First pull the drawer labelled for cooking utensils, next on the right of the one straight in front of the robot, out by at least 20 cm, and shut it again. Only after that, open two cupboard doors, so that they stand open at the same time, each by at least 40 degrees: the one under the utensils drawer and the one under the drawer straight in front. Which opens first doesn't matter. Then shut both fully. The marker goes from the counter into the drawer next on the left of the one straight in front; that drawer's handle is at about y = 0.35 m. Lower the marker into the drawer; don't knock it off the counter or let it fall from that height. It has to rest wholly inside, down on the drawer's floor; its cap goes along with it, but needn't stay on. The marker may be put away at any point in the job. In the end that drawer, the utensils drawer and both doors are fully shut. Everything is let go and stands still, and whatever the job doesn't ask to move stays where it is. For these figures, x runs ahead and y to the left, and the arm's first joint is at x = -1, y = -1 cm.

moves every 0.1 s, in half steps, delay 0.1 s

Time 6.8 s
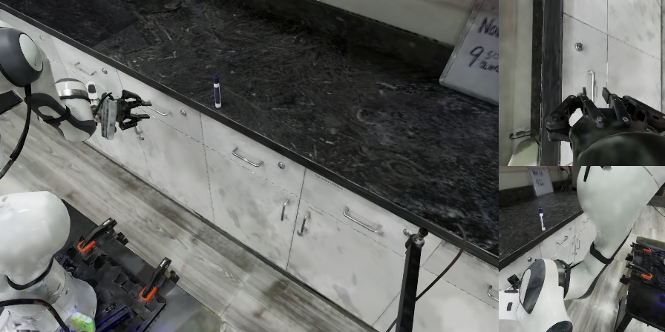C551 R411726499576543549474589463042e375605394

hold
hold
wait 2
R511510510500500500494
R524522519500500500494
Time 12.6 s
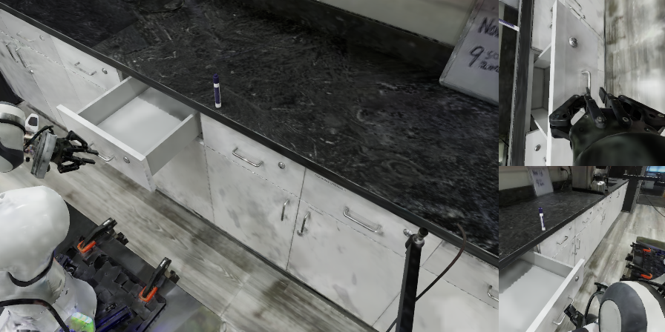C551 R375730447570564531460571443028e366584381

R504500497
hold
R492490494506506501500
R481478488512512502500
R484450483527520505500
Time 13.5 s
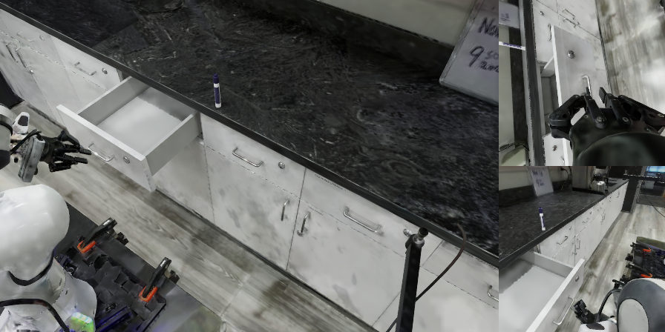C551 R373722442572562531450577460028e365578375

R544382485551536511500
R548384487552536509500
R548386489552536509500
R561402505550536508500
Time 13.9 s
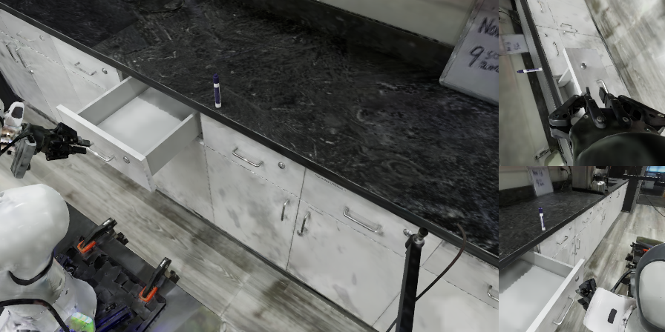C551 R378709439574559532443580483028e369568368

R573418520550536508500
R563442526540528505500
R569454536537526503506
R573460545538526502506
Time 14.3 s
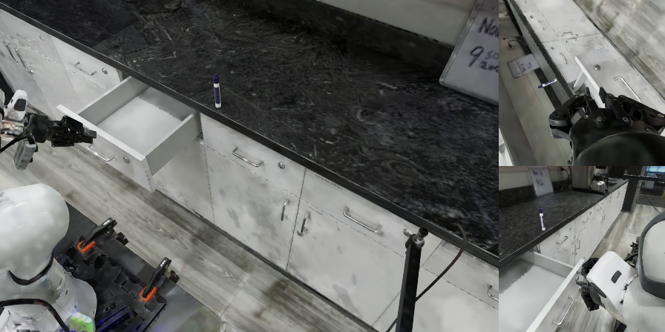C551 R388697439578555530439578513029e373562361

R567464549536522501500
R575462555538522502500
R579458564540522501500
R570458564537520499500
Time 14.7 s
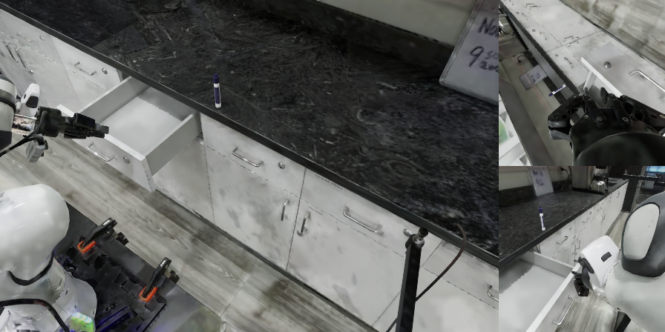C551 R398694441581553526441574532034e375561361

R576456567538520500506
R578456570541522499506
R571458567538518497500
R577456569539520498500
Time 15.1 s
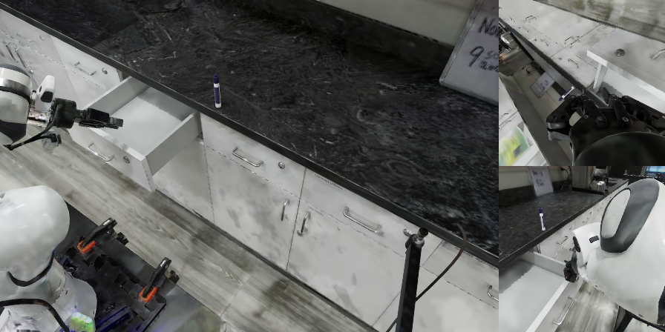C551 R408690445583550523445568550040e378561362

R580456571539522498500
R573460567538520497500
R579458568538520497505
R585460571540522496505
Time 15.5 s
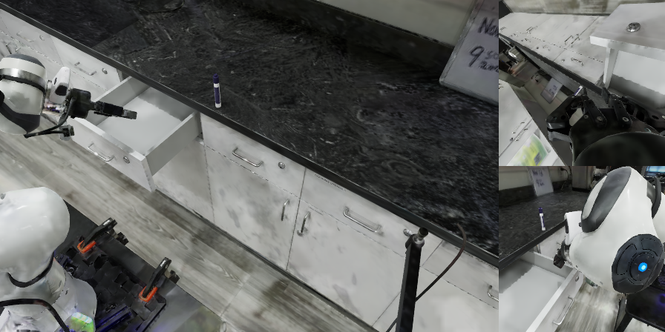C551 R418686449585548520452558566041e381560363

R576464567536520496500
R581464569537520494500
R585464574539522495500
R577470569535520493500
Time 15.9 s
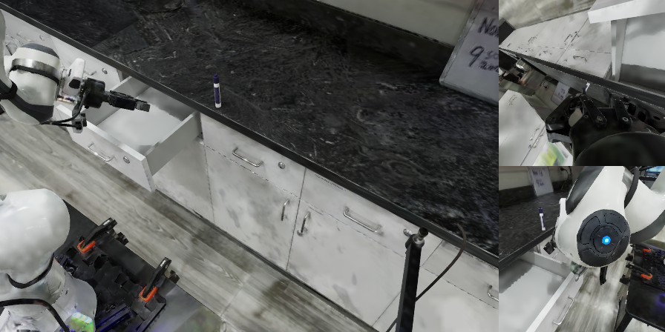C551 R428681454587547516461547579045e383561364

R584470573537522494506
R587470575537524494506
R578474570534520495505
R583472570534522495500
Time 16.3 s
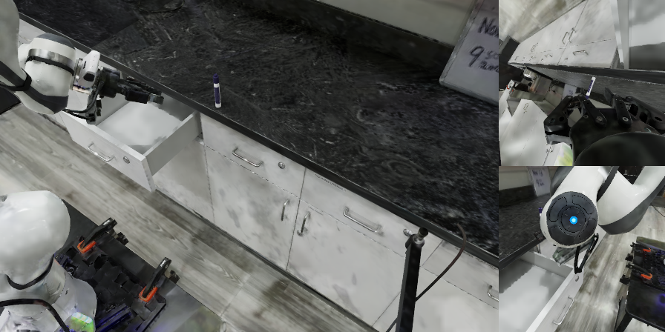C551 R439677459589545512471534590051e386562366

R586472569538524497500
R577476565533522497500
R581488560532522499500
R578500554530520498500
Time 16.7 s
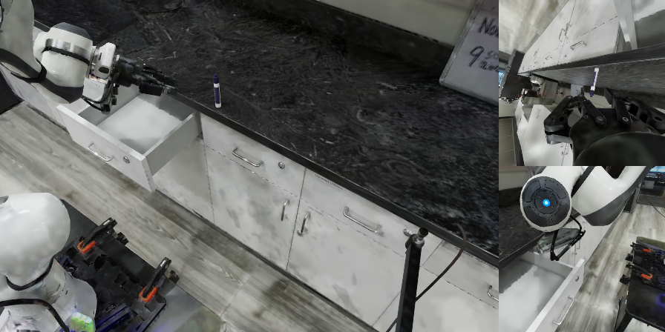C551 R449672463590543507482521596051e388563369

R575508551528518499500
R568512547523516499500
R551510545519510499500
R544510541517508498500
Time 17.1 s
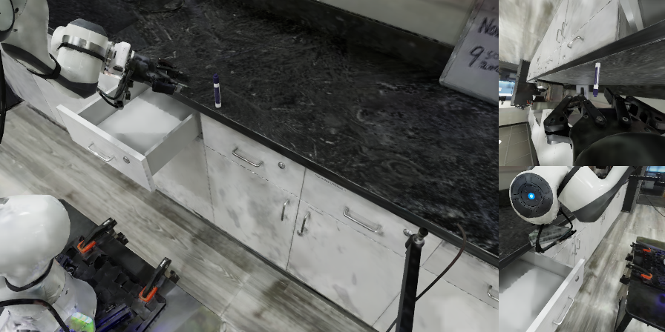C551 R458672466590543503491510599051e390566372

R537512537515506497500
R536512535513504498500
R536512535513504498500
R536510535512504499500
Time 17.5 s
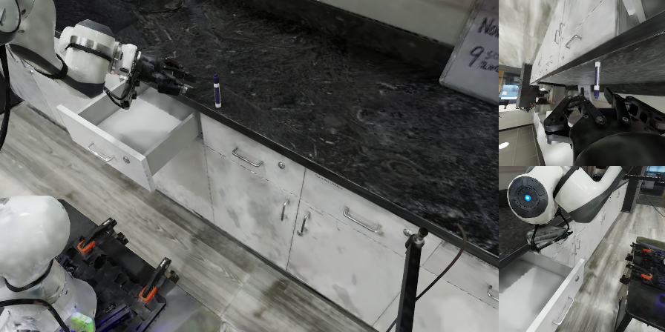C551 R461674466590543502495506600051e391568374

R536510535510504498500
R534510534510502498500
R531508532511502497500
R526506532508500497500
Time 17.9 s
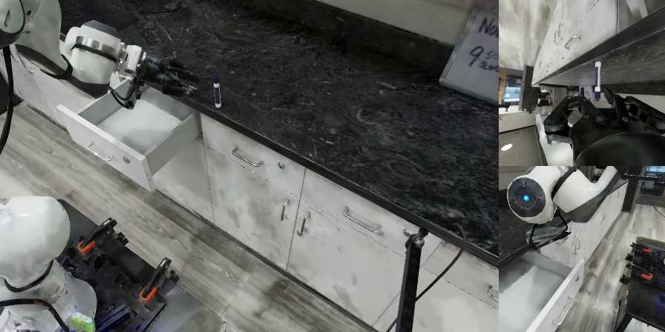C551 R464675467590543501497504600051e391569375

R522504532508500497500
R519502533506498497500
R517500532506498497500
R517500532506498497500
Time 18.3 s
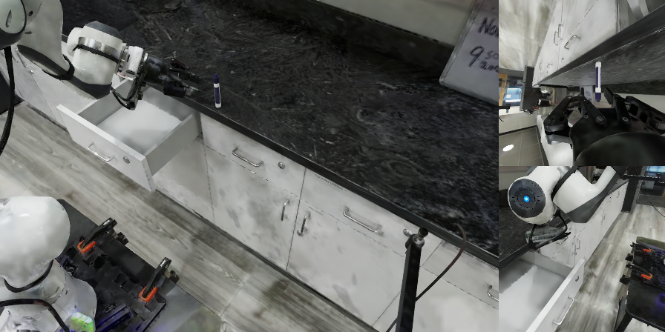C551 R465676467590544501498503600051e391569376

R516502529506498497500
R513502523
R509500514
R503498508
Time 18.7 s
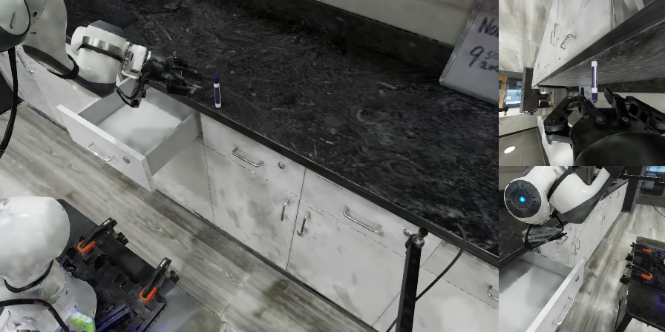C551 R467676470590543502498500600051e392571378

R501496503
R498494499
R499496497
R497496496
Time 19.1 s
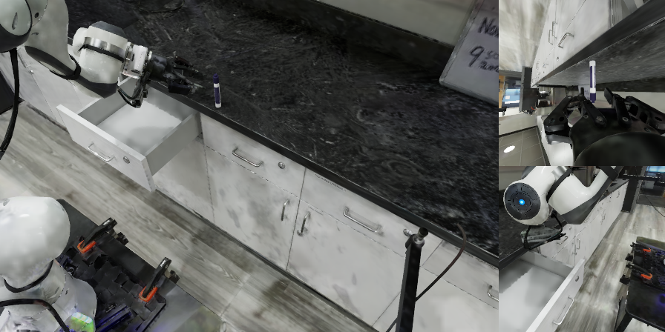C551 R467676471591542503497500600051e392572378

R497498496
R498498495
R498498495
R498498495
R498498495
R498498495
R501506498
R505512503
R518520505
R532526508
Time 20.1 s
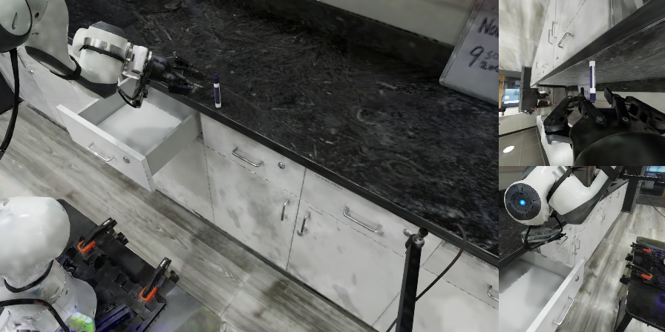C551 R467676471591542503497500600051e392572378

R546532506
R554536508
R549532510
R542526515
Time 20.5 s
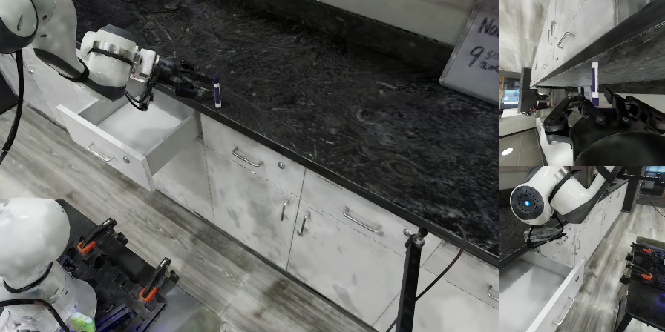C551 R473679470590543503497500600051e394573379

R527518518
R515512519
R509510518499500497460
R507508517499500497460
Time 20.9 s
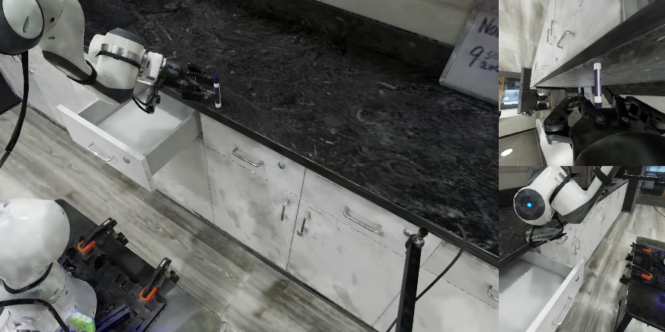C551 R476681470590543503497500600050e395574381

R507508517499500497460
R508508515499500497461
R507508513499500497470
R507506508499500497478
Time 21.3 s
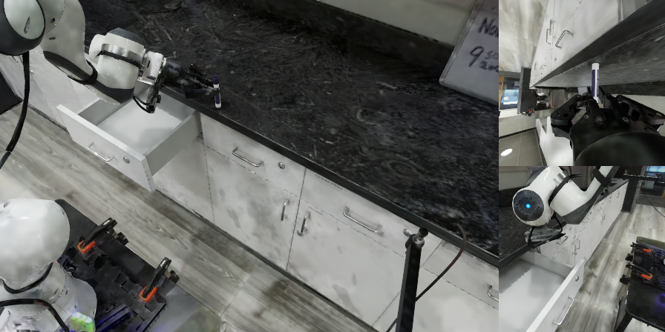C551 R476682471590543503497500600019e395575381

R504504505498502499483
R502504501500502500484
R499504497499502502484
R498506495
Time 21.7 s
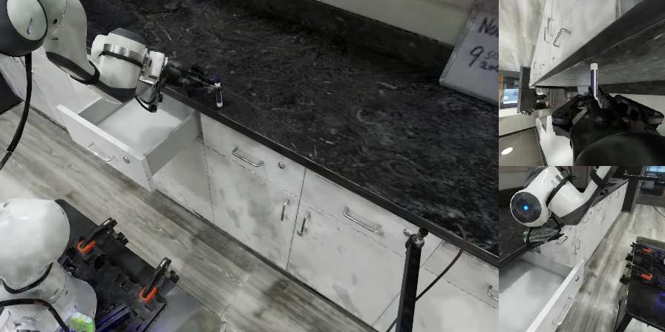C551 R477682473591542503496500600016e395576383

R498504495
R498504495
R497504494
R497492494
R497478494
R490460497498500508490
R483440502498500512490
R467436512500500527490
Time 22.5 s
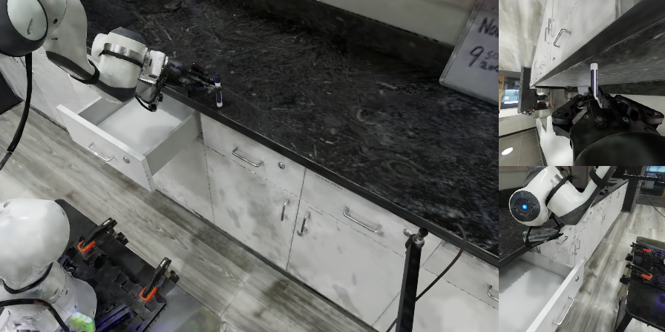C551 R477681473590543502497500600016e395576382

R450438521499500540490
R438448528501498550490
R434456531501496555490
R434464531501496555490
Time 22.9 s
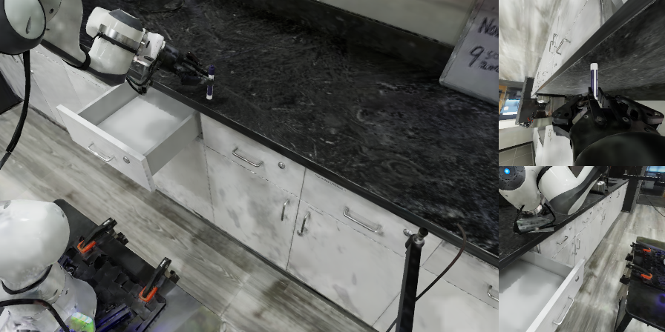C551 R471676476581559500499501600016e397572378

R434468531501496555490
R433472533501496555490
R432472535501496555490
R432470535499496554490
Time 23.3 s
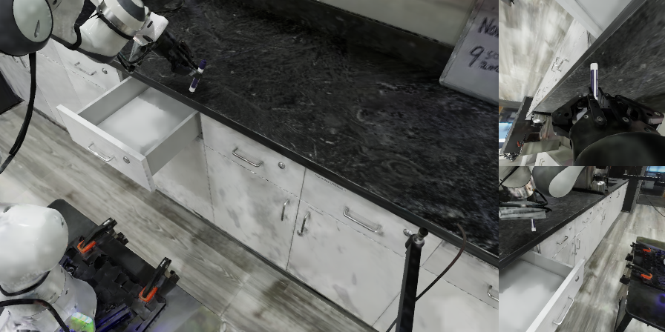C551 R461675481561579500499501600016e402569375

R432470535500496552490
R431470532500496552490
R431472529498498551490
R420484515496498550490
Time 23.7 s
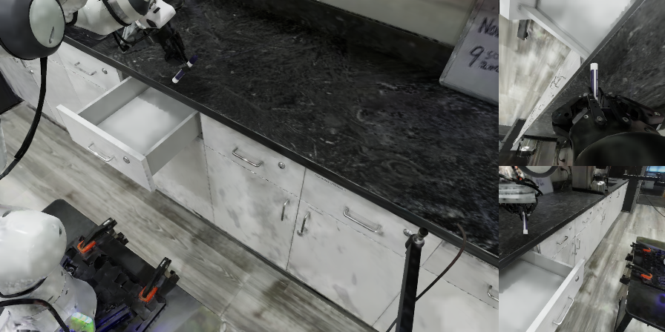C551 R451673487537593502498499600016e406569375

R410498503496498550490
R430502495497498537490
R431512482496498529490
R427516471496498529490
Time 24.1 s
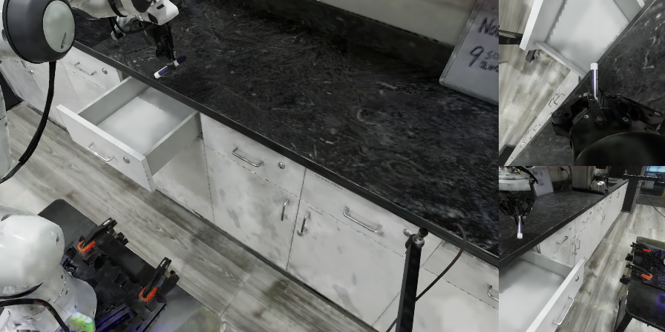C551 R440674488514599502498498600016e409569375

R414522462495498531490
R434514463497498523490
R434514459497498523490
R427512453499498524490
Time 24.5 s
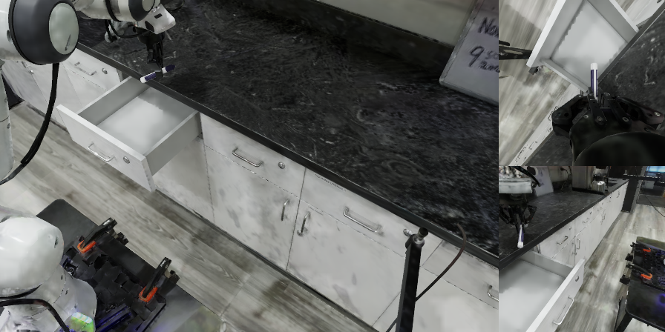C551 R431678486501600500498500600016e410569375

R416516449499498529490
R435506455501498521490
R433506451502500522490
R429506450501500523490
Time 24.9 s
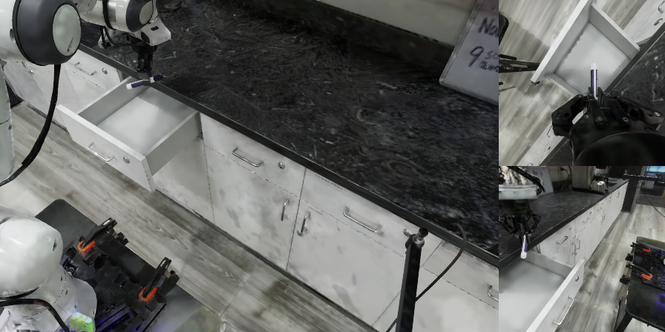C551 R420684482486599499497501600016e411569374

R417508443501500528490
R436502451501498521490
R442502452501498519490
R446500456502500517490
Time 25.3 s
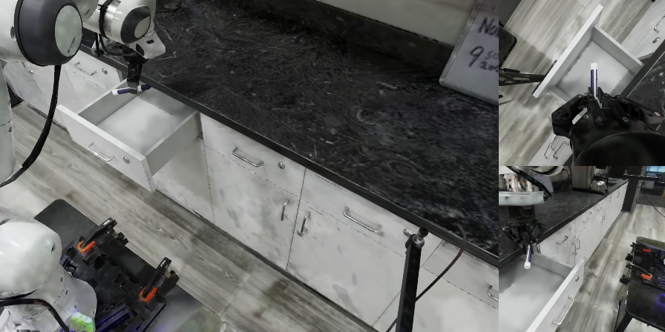C551 R409688477473596498497501600016e412568373

R448498457502500517490
R452496457502500514490
R460494461502500510490
R468490465501500507490
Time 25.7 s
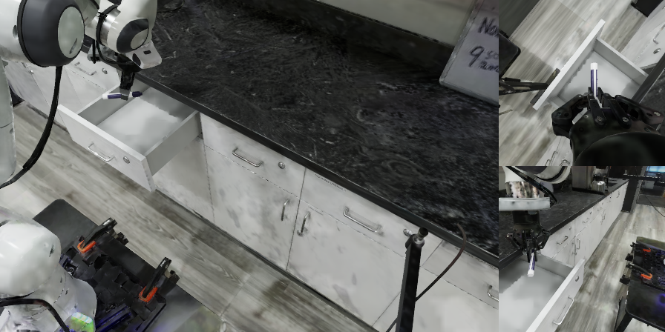C551 R402691474464593499498500600016e413568372

R474488468502498505490
R476486472502498505490
R478486473
R478488473502500505490
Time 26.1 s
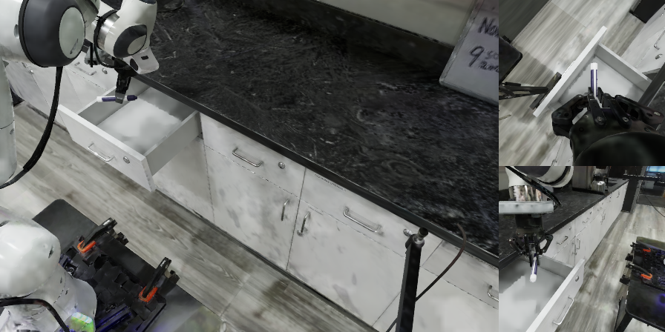C551 R399692472460592498497500600016e413568372

R478488473
R484488474
R490486477
R493484478
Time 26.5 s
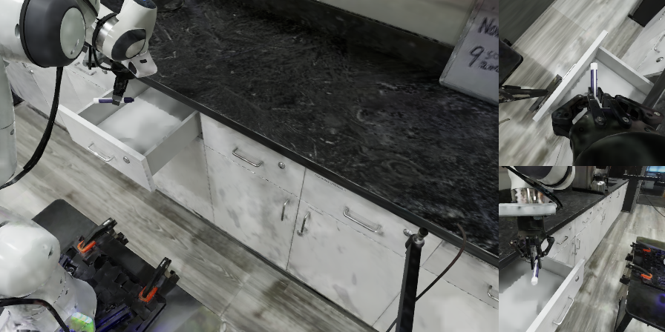C551 R396693471458591499497500600016e414568372

R494482481
R494480481
R496482482
R498486486
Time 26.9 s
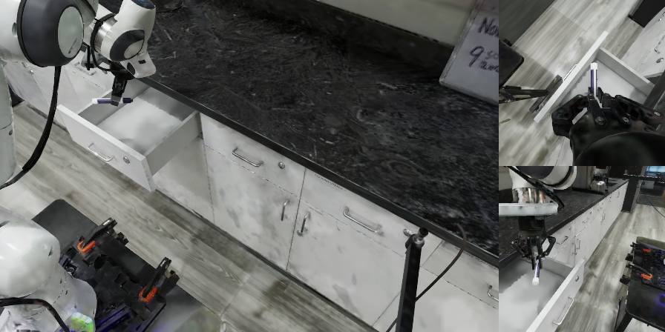C551 R396692470458591499497500600016e413567371

R500492491
R500498496
hold
R500506504
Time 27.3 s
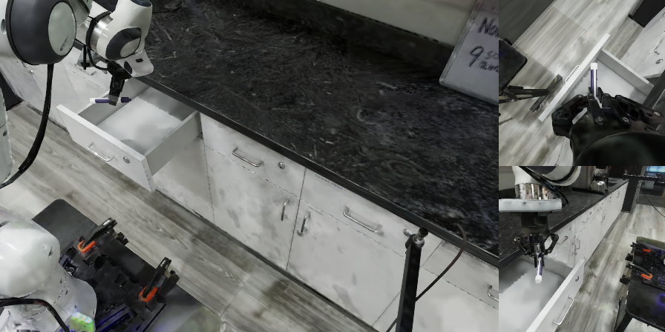C551 R395690468459591499497500600016e412565369

R500504504
R501504507
R501504507
R499504506
R499504506
R499504506
R499504506
R503526511
R507548517
R508574515
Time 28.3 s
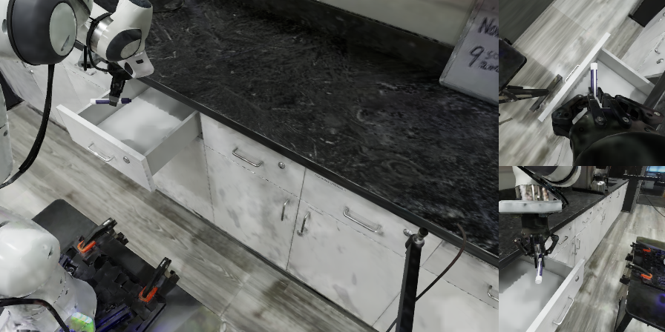C551 R396692468459591499497499600016e413566370

R506594514
R507604513
R506580510
R506580510
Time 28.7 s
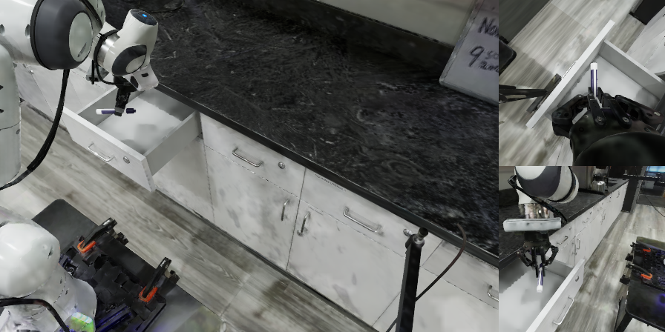C551 R396704469458591499497499600016e415571375

R503580511
R503588508
R501572507
R501578507
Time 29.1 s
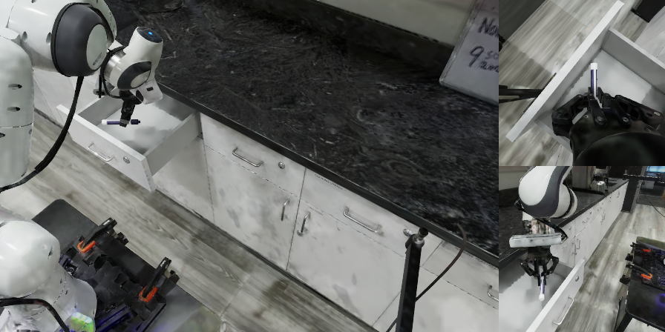C551 R397716470458591499498500600016e417578381

R500574509
R502572510
R501566507
R503556508
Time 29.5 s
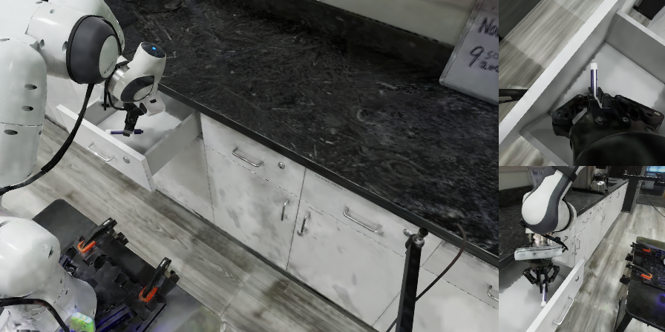C551 R397727470457590499498500600016e418585385

R503546508
R503536508
R501528507
R501524507
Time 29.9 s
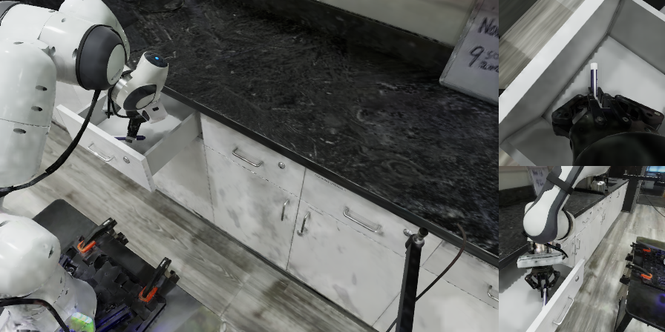C551 R397734470457590499498500600016e419590388

R502522505
R502522505
R501524503
R501518503
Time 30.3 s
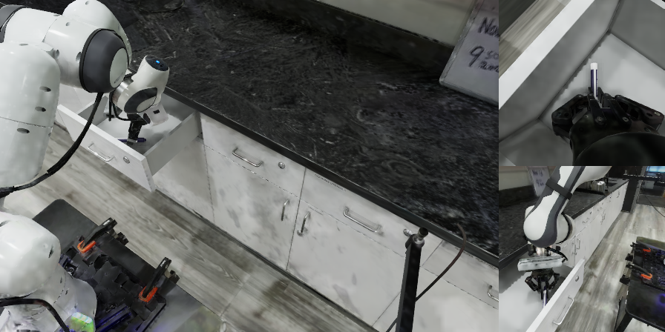C551 R397736470457590500498499600016e419592389

R501514503
R503508504
R503504504499498497524
R503502504499498497524
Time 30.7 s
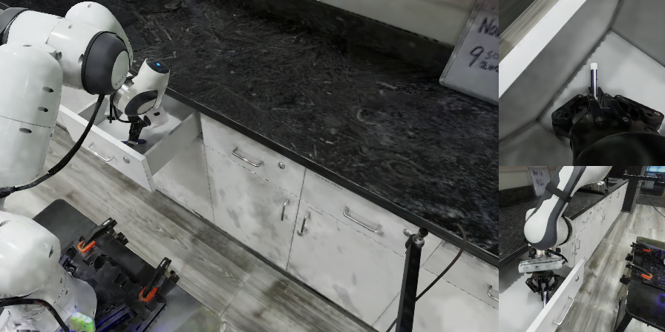C551 R397738470457590500498499600016e420593390

R501502503499498497524
R500502500498498499516
R498502499498498499507
hold
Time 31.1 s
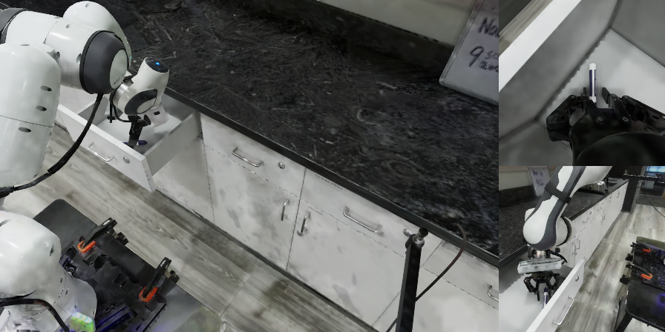C551 R397738471458591500497499600040e419594390

hold
hold
R500498496
hold
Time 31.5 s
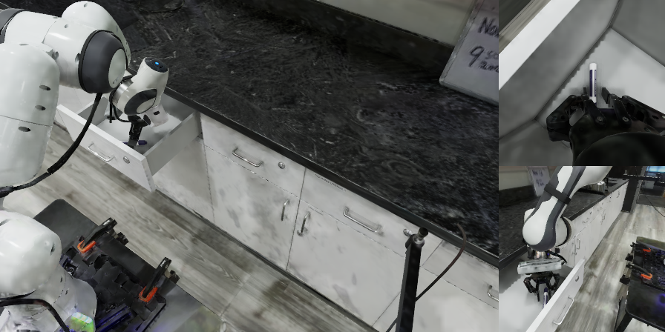C551 R397739471458591499497500600040e418594390

hold
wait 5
R500474500
R500450500
R500404500
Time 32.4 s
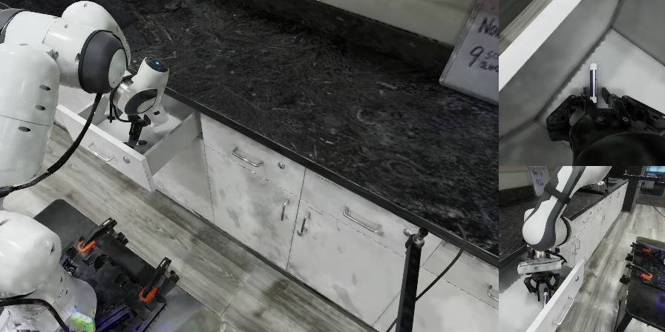C551 R397738471458591499497500600040e418593390

R501362498
R501334489
R500322478
R496342439502498488482
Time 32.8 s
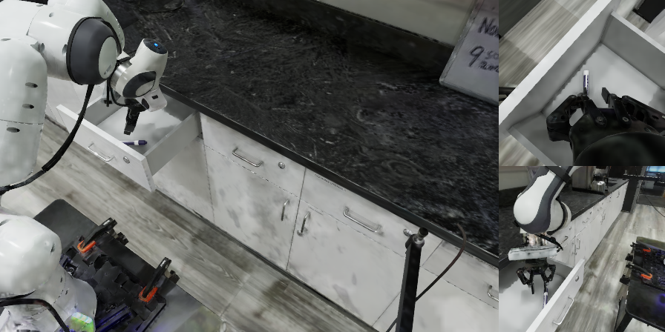C551 R396722474457590499495498600040e416584385

R491368405506492480482
R487406378509490473466
R485434368513486471475
R487452369515484467483
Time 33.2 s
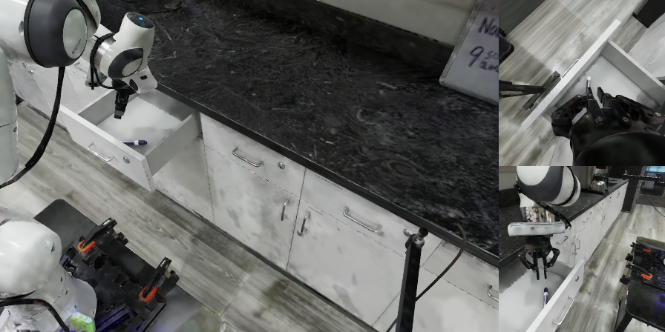C551 R395703467461592501491496600014e412569374

R496468396512486472493
R499480398514486473500
R502488397515484472500
R502494388518482471500
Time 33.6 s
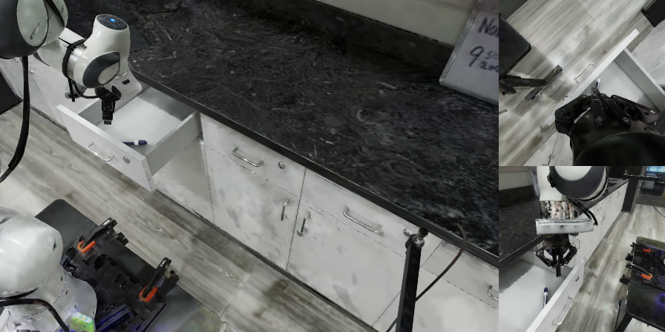C551 R392699453470595503484492598002e405559363

R501492408513484475490
R499500407517482473498
R502510411518478469498
R503514420519480472500
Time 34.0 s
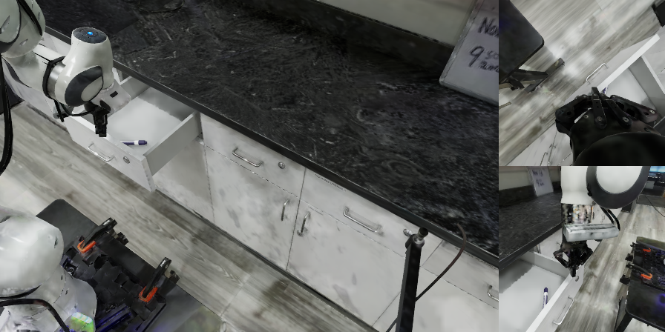C551 R391701441479598507477488597000e402555355

R505538439520478470500
R509556462522476466500
R511560479520480470500
R506576492519480472500
